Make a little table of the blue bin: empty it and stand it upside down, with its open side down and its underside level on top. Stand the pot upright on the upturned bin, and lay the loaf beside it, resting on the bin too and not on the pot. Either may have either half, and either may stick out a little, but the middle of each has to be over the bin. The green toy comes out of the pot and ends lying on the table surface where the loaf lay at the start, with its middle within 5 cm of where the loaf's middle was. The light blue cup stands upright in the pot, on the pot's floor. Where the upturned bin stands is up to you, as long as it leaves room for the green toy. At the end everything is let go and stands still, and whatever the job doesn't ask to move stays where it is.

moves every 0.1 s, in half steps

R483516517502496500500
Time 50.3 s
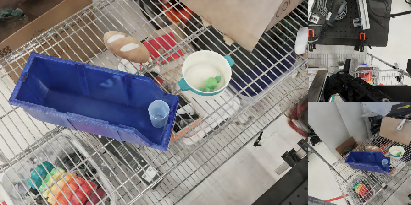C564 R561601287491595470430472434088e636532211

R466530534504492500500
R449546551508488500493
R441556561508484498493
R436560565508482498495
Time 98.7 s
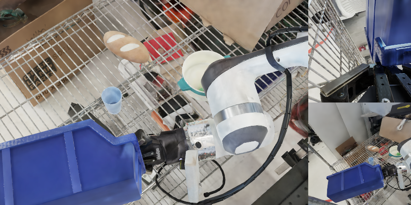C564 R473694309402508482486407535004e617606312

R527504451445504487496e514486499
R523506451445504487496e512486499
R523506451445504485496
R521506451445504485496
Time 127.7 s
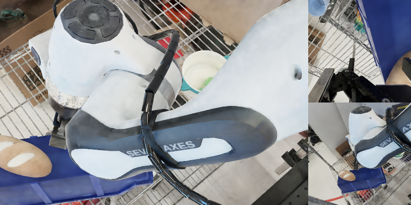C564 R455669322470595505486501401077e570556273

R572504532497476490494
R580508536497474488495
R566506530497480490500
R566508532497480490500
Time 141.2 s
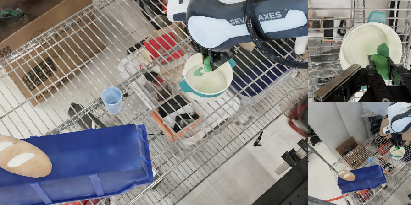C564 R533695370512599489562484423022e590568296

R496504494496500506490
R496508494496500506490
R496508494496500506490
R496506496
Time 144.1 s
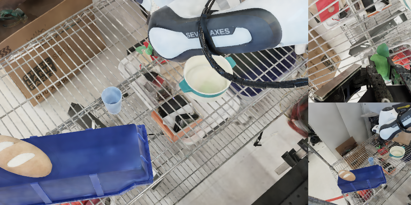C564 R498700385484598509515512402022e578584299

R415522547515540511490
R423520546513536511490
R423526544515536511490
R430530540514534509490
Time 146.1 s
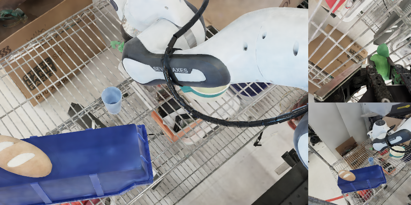C564 R480713395477594525487522403022e567608296

R492502498
R496504498
hold
R504502500
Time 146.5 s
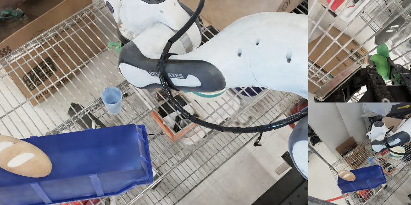C564 R479713395478594526486524404022e566609296

R506500502
R504498500
hold
hold
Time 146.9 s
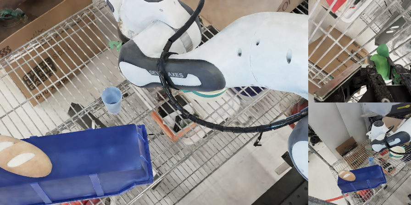C564 R479713395479594526486523404022e566609296

hold
hold
R502500498498500500530
R502500498498500500530
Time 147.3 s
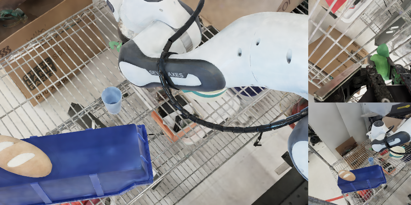C564 R479713395479594526486523404027e566609296

R500500498498500500530
R500498500500500500520
R500498500500500500511
hold
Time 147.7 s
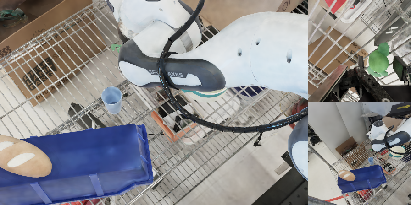C564 R479713395479594526486523404052e566609296

hold
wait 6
R502470496
R504442492
R539416486494502498500
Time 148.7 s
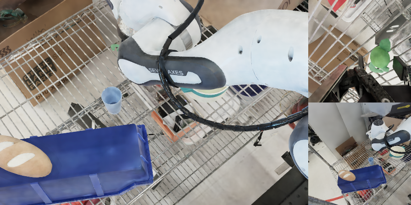C564 R479710395479594526485523404052e567606296

R578402474488506493500
R608422468483508489495
R624448461481508487495
R627472455479508487500
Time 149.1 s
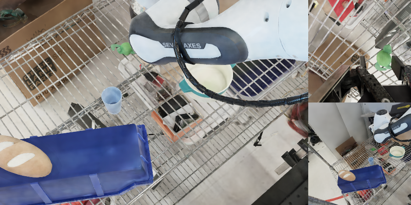C564 R490699396483596522482519403047e571592297

R599490453482504491500
R593494453482504491500
R593492455482504491500
R601488457480504491500
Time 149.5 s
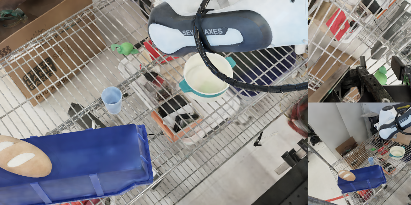C564 R504698393488598515478512403047e577584298

R586484465484502493500
R588482467484502493493
R592482467484500493493
R596484465482500493495
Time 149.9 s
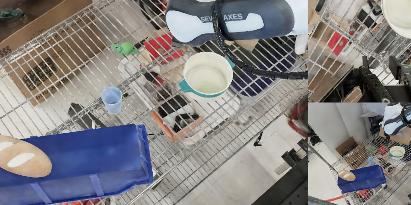C564 R516697391493599508475506403040e581578298

R582484468484500493500
R576486470486500495500
R564486471488500495500
R556488471490498495500
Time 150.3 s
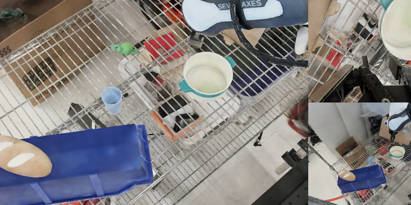C564 R527696389496600502472501404040e585575298

R547488475490498497500
R541490476492498498500
R537490480494498500500
R533490482494498500500
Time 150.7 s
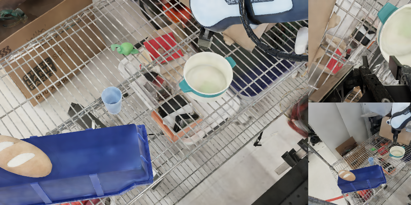C564 R532695388498600499470498404040e587573298

R531490482494496500500
R529490484494496500500
R529490484494496500500
R523492485
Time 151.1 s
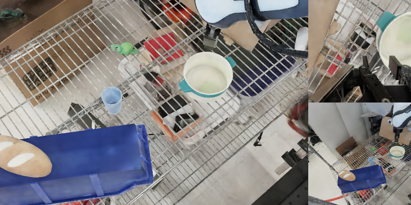C564 R535695387499600497470497405040e588572298

R517492485
R513492487
R509494486
R509494486
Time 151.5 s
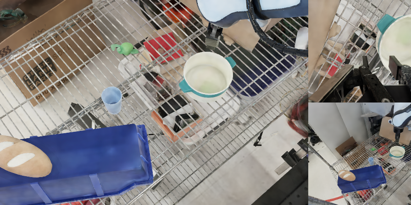C564 R536695387499600496470496405040e589572298

R509494486
R509492488
R506494494
R504496498
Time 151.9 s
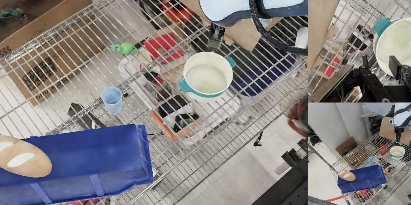C564 R537694386499600495472495404040e589570297

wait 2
R500504504
R498504504
R498502506
R498502506
R498502506
R498502506
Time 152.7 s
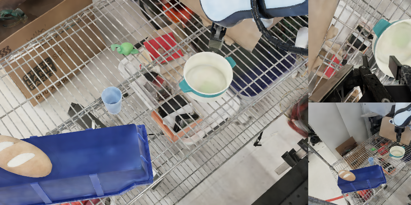C564 R537694385499600495472495404040e590570297

R498502504
R498502504
R498504502
R498504502
R498504502
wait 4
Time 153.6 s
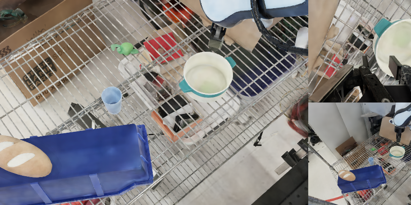C564 R537694385498600495472495404040e589570297

hold
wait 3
R500520498
R502542496
R502542494
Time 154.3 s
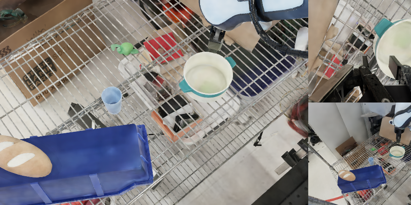C564 R537697385498600495472495404040e589571298

R504550494
R504546494
R502542494
R502536496
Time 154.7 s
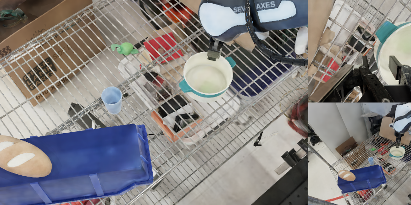C564 R537704384498600495472495404040e588574299

R500526498
R500520498
R500516500
R500516502
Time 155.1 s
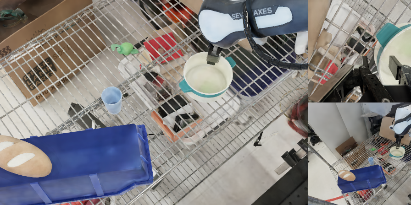C564 R537707384498600495472495404040e588576300

R500518502
R500520502
R500518502
R500512504
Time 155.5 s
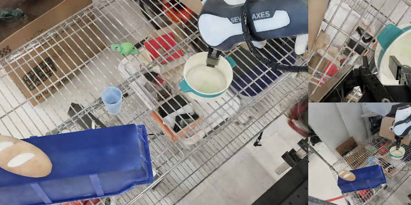C564 R538710383498600495472495404040e588577300

R500506504
R500502504
hold
hold
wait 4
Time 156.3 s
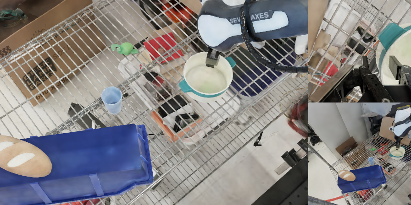C564 R537710384498600495472495404040e588578301

R502500500502500498460
R502498500502500498460
R502498500500500498464
R502498500500502498474
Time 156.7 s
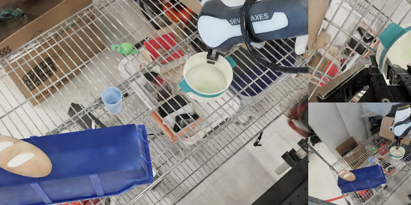C564 R537710384498600496472495404011e587578301

R502498500500502498484
R502498500500502498495
hold
hold
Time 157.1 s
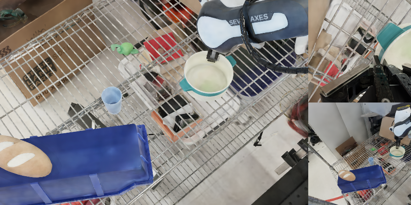C564 R537710384499600496472496404005e587578301

hold
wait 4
R500480498
R500460498
R500428496
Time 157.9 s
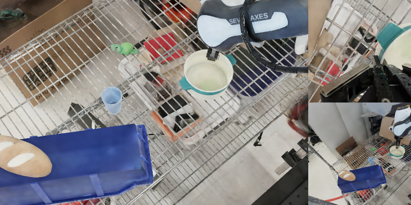C564 R537709385499600497471496404005e587577300

R502400492
R503380488
R503372482
R503406476
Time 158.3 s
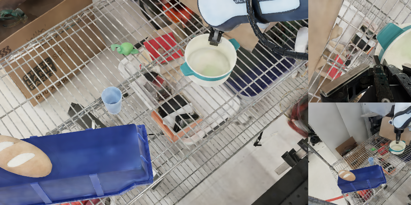C564 R537694387500600498472498404005e588571297

R504444472
R506478468
R504498470496500504496
R504502472496500504496
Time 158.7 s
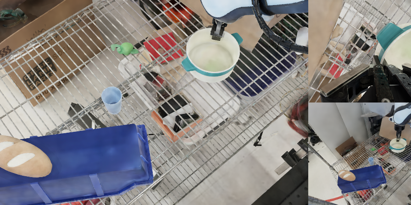C564 R538690386501600497472498404005e589567296

R501498478
R499492484
R497490490
R498490496
